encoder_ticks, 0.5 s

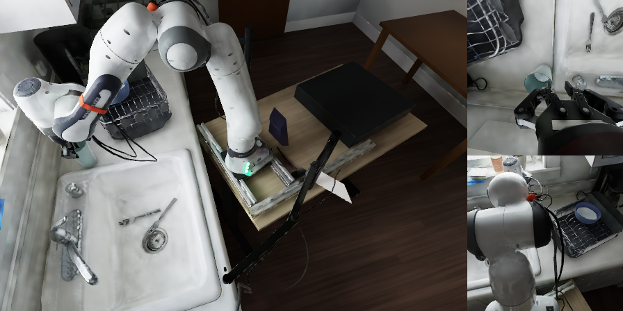R joints -21 15 1 -114 -10 138 2, 592 -243 151, 11 -17 -98, 26 96 -13, 42. Camera 336 534 922, -28 -49 -82, -87 49 0
1808,2218,2055,747,1931,3622,2073,42

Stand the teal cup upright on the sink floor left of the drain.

1795,2226,2059,761,1951,3631,2038,42
